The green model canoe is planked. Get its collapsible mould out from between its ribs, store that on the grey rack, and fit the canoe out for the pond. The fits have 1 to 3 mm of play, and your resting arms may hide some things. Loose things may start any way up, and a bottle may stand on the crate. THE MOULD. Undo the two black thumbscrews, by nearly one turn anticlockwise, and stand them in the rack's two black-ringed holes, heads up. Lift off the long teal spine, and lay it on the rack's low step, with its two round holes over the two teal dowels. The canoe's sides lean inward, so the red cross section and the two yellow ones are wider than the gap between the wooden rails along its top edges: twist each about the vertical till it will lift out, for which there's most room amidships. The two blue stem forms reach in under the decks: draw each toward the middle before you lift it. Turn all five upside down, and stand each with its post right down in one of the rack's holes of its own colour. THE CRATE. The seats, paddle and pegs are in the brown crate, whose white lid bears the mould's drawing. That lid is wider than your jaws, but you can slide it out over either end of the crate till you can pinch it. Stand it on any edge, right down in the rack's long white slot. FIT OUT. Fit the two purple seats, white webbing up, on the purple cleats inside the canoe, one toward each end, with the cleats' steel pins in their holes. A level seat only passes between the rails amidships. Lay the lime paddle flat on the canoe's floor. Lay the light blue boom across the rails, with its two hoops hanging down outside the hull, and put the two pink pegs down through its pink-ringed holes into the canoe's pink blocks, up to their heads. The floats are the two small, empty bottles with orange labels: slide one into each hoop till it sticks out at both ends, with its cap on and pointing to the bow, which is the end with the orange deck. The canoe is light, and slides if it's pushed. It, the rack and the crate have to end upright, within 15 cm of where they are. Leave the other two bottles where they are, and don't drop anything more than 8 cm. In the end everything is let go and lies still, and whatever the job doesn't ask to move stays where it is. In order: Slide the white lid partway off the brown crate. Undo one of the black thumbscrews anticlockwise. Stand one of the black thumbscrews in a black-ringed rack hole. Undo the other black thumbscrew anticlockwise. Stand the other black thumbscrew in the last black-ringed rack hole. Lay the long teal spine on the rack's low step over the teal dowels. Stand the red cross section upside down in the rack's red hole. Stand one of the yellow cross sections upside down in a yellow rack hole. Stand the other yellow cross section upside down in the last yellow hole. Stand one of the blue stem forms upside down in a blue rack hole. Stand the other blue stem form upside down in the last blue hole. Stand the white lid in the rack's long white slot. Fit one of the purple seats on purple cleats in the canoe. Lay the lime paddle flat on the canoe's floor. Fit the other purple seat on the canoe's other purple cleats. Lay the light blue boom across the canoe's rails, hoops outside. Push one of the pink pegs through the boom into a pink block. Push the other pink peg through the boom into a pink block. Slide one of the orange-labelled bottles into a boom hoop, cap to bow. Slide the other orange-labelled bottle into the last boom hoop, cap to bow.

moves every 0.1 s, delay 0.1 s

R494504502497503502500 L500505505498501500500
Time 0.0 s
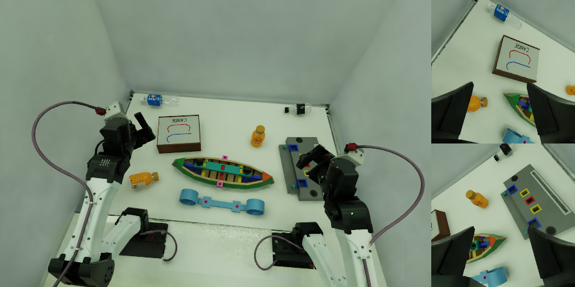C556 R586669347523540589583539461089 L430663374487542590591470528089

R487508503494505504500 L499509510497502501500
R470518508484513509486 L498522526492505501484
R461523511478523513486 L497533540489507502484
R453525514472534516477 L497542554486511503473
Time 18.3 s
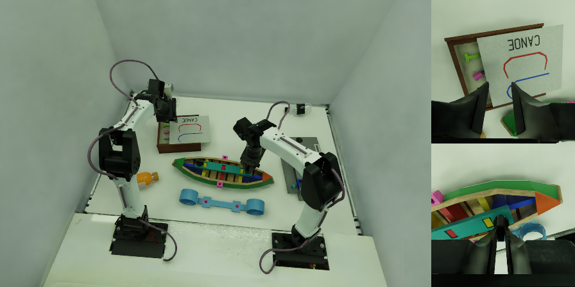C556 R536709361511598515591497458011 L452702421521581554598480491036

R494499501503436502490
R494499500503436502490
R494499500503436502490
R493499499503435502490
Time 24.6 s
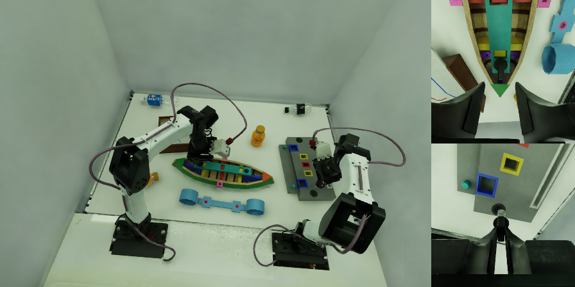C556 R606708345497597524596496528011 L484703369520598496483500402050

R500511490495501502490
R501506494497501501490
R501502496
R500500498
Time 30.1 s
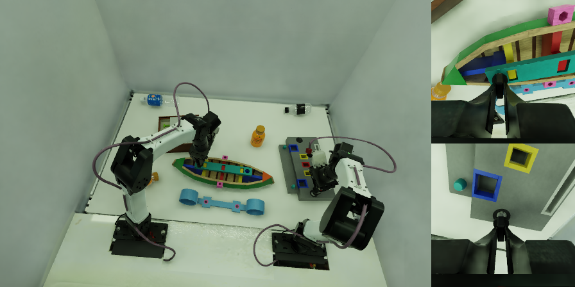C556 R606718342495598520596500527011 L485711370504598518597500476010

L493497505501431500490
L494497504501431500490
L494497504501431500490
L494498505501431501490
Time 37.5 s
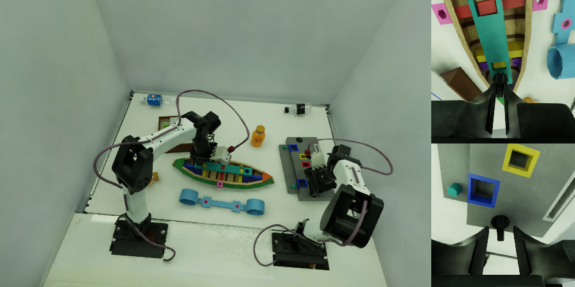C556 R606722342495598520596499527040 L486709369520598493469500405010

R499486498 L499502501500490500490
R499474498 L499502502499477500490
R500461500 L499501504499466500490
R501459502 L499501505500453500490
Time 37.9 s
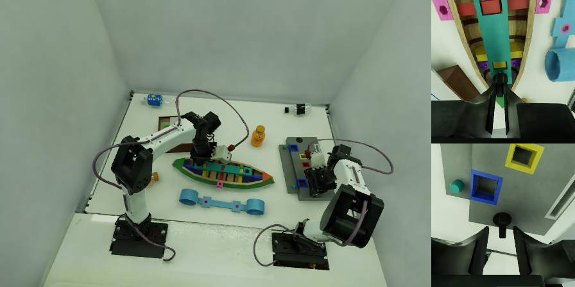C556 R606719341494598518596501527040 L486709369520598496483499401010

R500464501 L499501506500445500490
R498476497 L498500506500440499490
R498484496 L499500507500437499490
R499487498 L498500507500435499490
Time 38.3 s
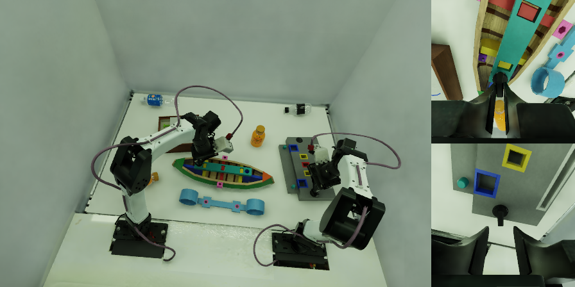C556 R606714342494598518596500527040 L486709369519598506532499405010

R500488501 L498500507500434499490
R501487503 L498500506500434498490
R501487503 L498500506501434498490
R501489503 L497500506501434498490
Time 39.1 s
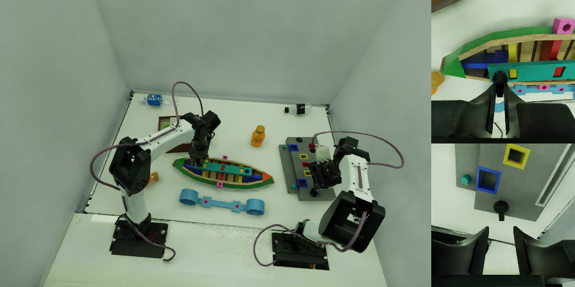C556 R606710342495598520596499527040 L484709370502598520599501486010

L497500504500433498490
L497500503499433499490
L498500503499433499490
L498499502499433499490
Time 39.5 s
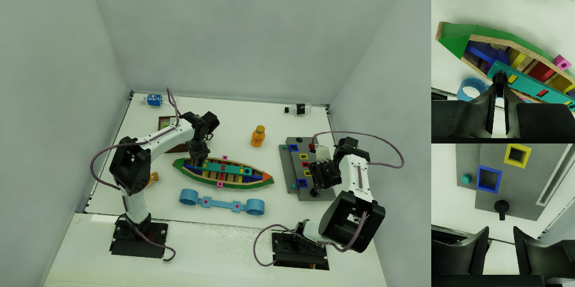C556 R606710342495598519596500527040 L483709369489598518586500551010

L498499502499433499490
L498499503499450499490
L499499504499467499490
L500499504499482499530
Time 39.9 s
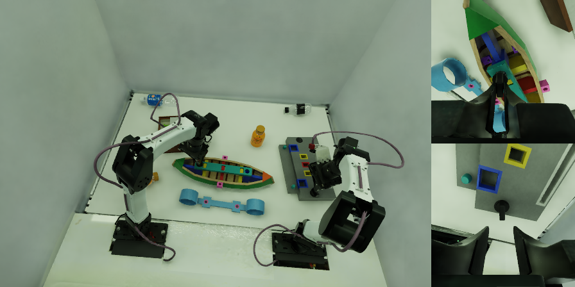C556 R606710342495598519596500527040 L482709369482598511552500586010

L500499505499490499530
L501499505499494499527
L501496505500496499500
L501494505
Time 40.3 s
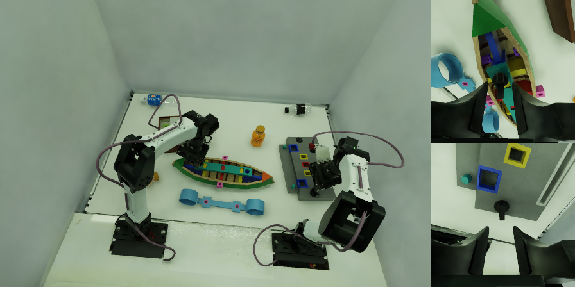C556 R606710342495598519596500527040 L483710369481598509545501589039

L500494503
L499496501
L498492499
L499486498
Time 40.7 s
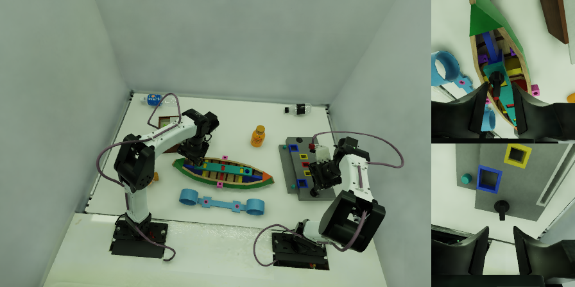C556 R606710342495598519596500527040 L483709370482598509543500590039

L500475499
L499469498
L498472496
L496480495498501502500
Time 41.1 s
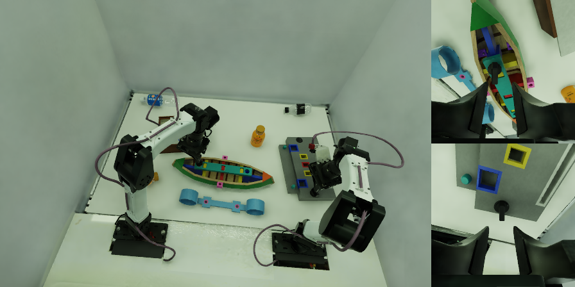C556 R606710342495598519596500527040 L484701372484598511543497590039

L495492493497501503500
L496499494497501503500
L498502496498501502500
L499502498
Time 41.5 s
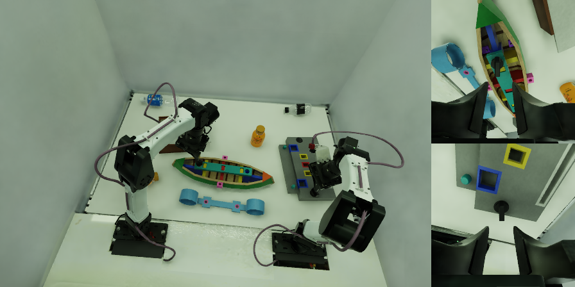C556 R606710342495598519596500527040 L483697371483598509543499590039

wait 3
R492499501500499501500 L493498502501503501500
R485498503501497501500 L486496504501505502500
R463495507502493502500 L466489512504511504500
R443492511503490503500 L448482518506516506500
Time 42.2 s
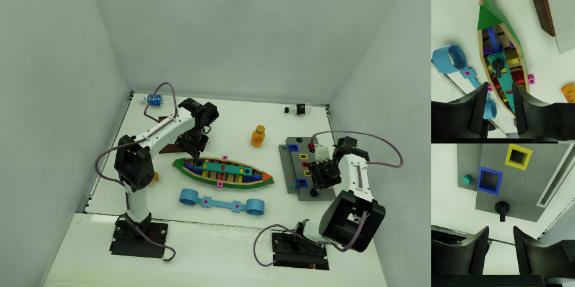C556 R604710342494598519596500529040 L481697371482598508544500590039

R426488514505488505500 L430474524509522508500
R419486513506489506500 L421469526512526509500
R417485514506491507500 L418469526512530510500
R416484516507492507500 L419471528512532512500
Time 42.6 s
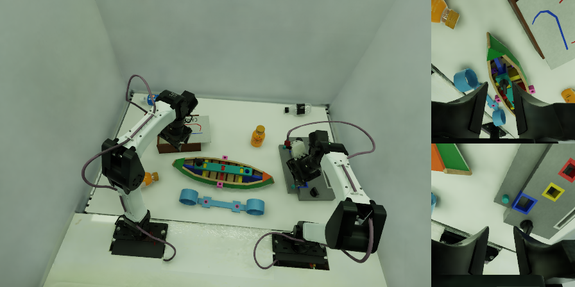C556 R583708347488597520588501547040 L462690378480597516555497583039

R416483519507492507500 L421473530512533513500
R417486520506492507500 L422473531512534513500
R418488521505492506500 L423472532512535513500
R418488521506492506500 L424469534513535513500
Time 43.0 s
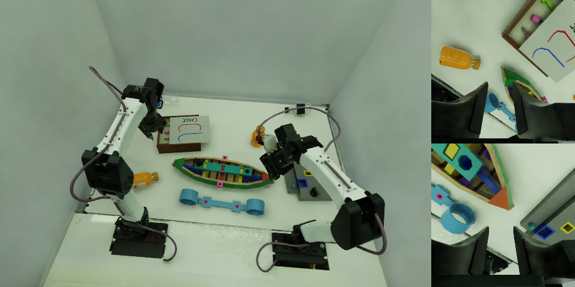C556 R556703353478595523579503561040 L437683386478593529572496569039

R418486521507491506500 L430465536514535512500
R417485521508490507500 L434461539516535511500
R417484521508490507500 L445463537515532510500
R416485521507489507500 L453472535513529509500
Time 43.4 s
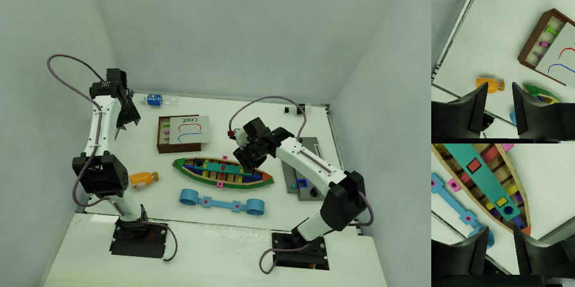C556 R527699360469592525567503574040 L410673394479588543588497547039

R416484521507488507500 L470482529509524507500
R416484520507487506500 L480485525508519506500
R417485518507487506500 L491487520508514504500
R417485516507486506500 L496487516508510503500
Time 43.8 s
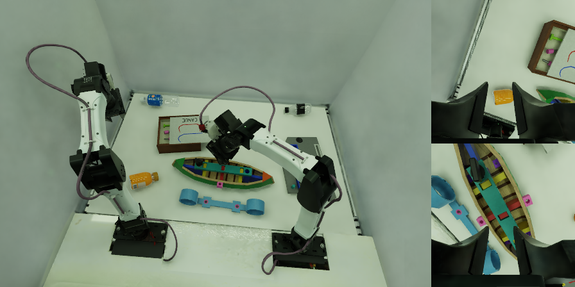C556 R499695368459587526556501583040 L402671399484586548595500532039

R440499509504489503500 L498489514508507503500
R462513503502491501500 L498489514508505503500
R486521496500494498500 L497489514508504502500
R494519497500496499500 L497489514508503502500
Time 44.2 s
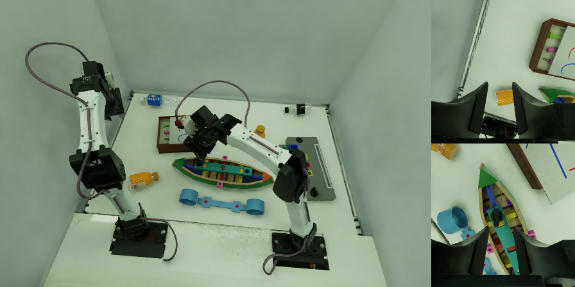C556 R484695372454585526549500587040 L402671399485586549596500529039

R495513497501497501500 L497489512507503502500
R496512496 L497491509506501502500
R496508495 L498493506504501501500
R496503496 L499496503
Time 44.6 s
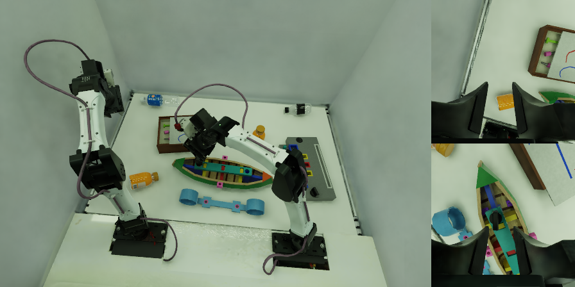C556 R484699372455586525549500587040 L402669402485583554596500527039

R496502496 L500498500
R497502495
R497501495
R497498495
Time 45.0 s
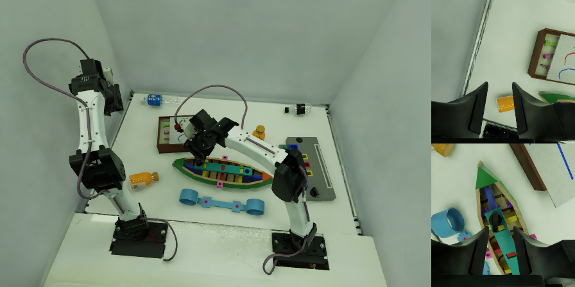C556 R483700372455586525548499588040 L402669403485582555596500526039

R498495497
R499495499
R501495500
R501494500
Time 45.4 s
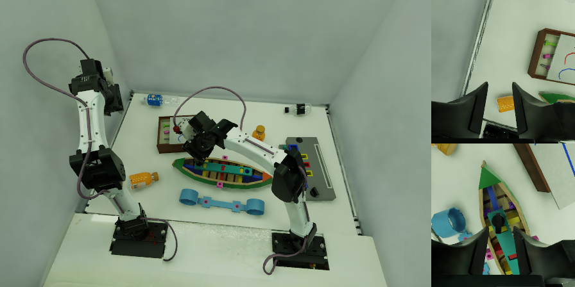C556 R482701371454585525547500588040 L402669403485582555596500526039

R501495500
R501495500
R501495500
R501497500
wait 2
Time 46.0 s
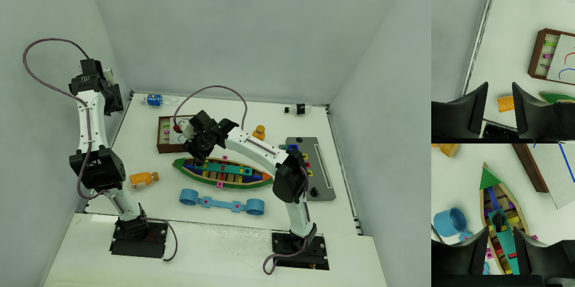C556 R482699371453585525547499588040 L402669403485582555596500526039

R501502500
R501502500
R501502501
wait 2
R498505498500497499500
R496509496500494499500
R496514496500494499500
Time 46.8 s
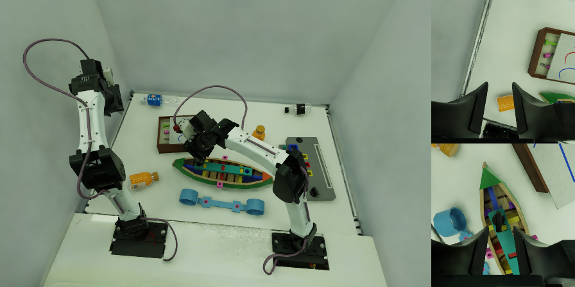C556 R483699371453585525546499589040 L402669402486583554596500526039

R496518496500495499500
R496520497500497500500
R495518499
R493515500
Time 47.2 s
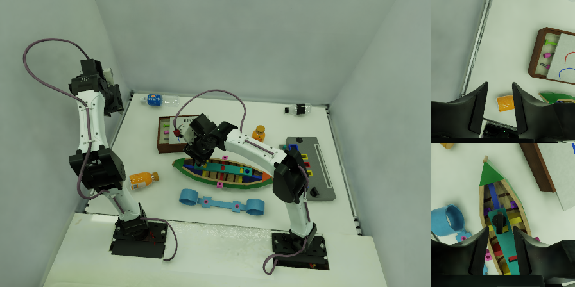C556 R483704370454586522543500590040 L402669402486583554596500526039

R493511501
R493507501
R494505500
R495502500
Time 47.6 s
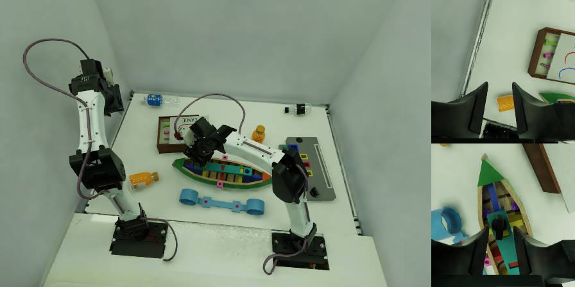C556 R483708370453586523543500590040 L402669402486583554596500526039

R495501500
R495501499
R496502499
R496502498
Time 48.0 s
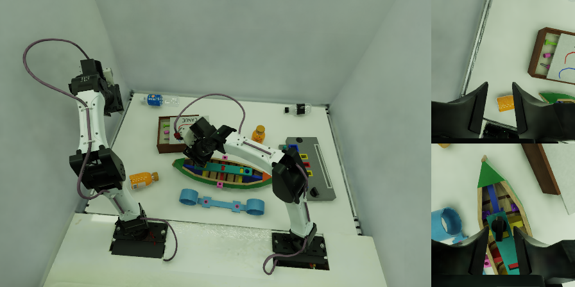C556 R482708370453585523543499590040 L402669402486583554596500526039

R497502499
R498502499
R500502500
R500502500
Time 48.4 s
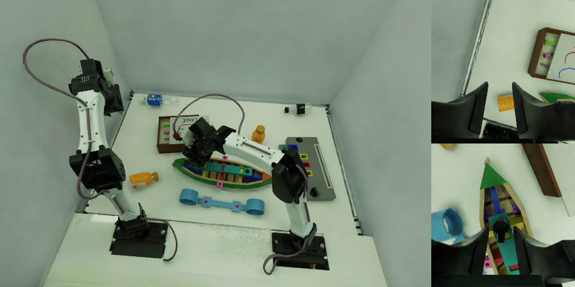C556 R481707370452585523542499591040 L402669402486583555596500526039

R500502500
R500502500
R500502500
R500502500
R500502500
R500502500
R500502500
R500502501500500499460
R500502500500500499460
R500502500500500499474
R501502501500500499490
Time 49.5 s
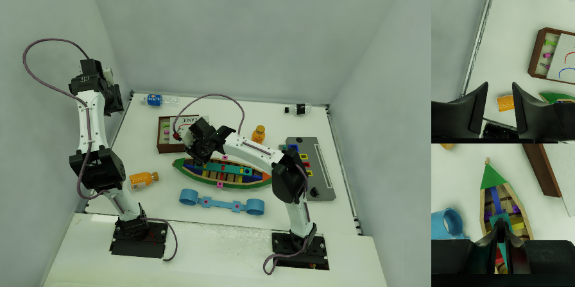C556 R481707370452585523542499591010 L402669402486583555596500526039

R501502501500500499490
R501502501500500499490
R500500501
R500498500
R500497500
R500495500
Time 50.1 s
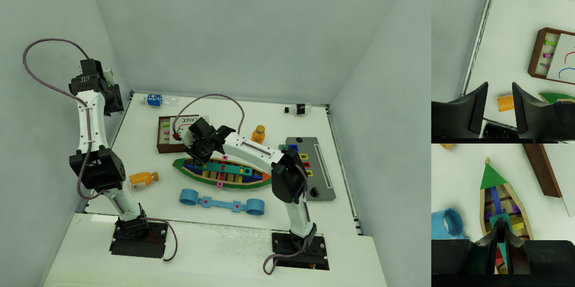C556 R481707370452585523542499591011 L402669402486583555596500526039

R500493500
R500490500500500501490
R501485500
R501481500
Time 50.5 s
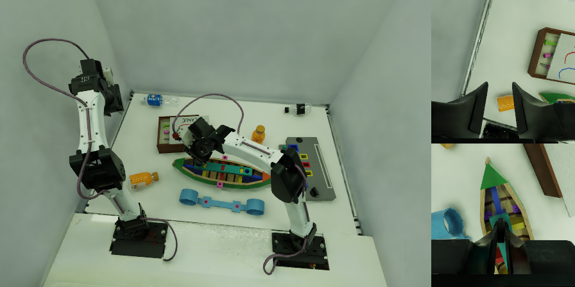C556 R481707370453585522542500591011 L402669402486583555596500526039

R501476500
R500474500
R502466500
R505457499500501500490
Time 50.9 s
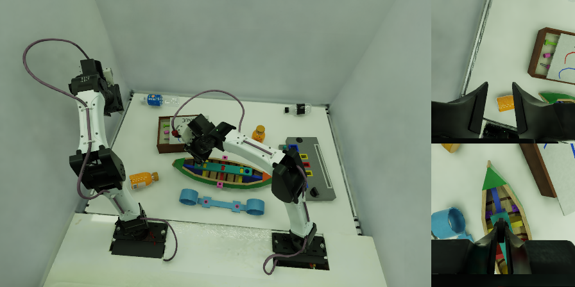C556 R481701370452585523541499591011 L402669402486583555596500526039

R528465508498513499490
R553479515495525497490
R579497521492537495490
R596497528493545495490
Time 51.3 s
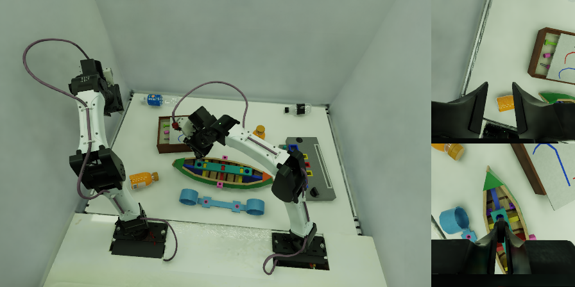C556 R487697372457587525552501586011 L402669402486583555596500526039

R599489532497549498490
R594486532499550500490
R590488529500550500490
R589492529500550500490
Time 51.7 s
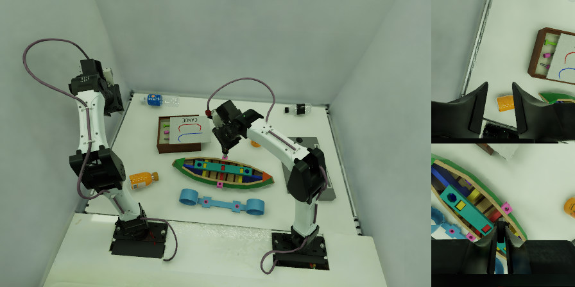C556 R516697382475590537584502554011 L402669402486583555596500526039

R590495528501550500490
R591496527501550500490
R592494525502549500490
R591493525503549499490
